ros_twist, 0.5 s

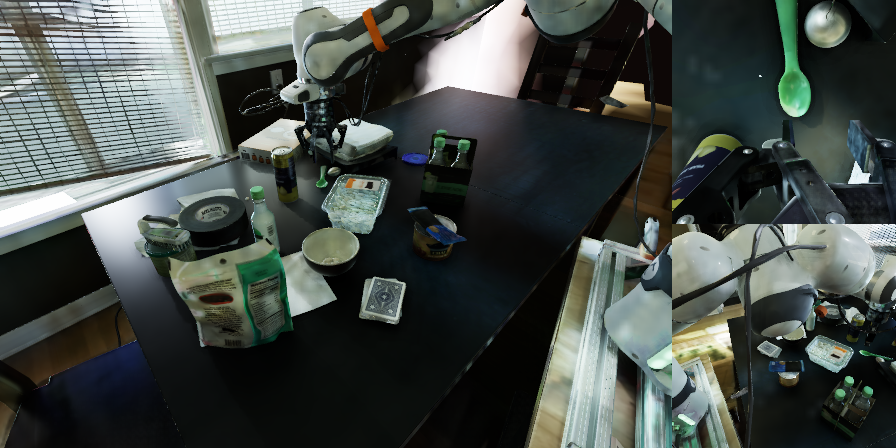R 737 -132 95, -2 -3 -100, -86 -51 3, 45. Camera 192 502 480, 51 -63 -59, -79 -61 -4

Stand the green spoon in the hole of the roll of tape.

twist: {linear: {x: 0.012, y: -0.008, z: -0.014}, angular: {x: 0.01, y: -0.01, z: 0.13}}
gripper: {position: 0.045}
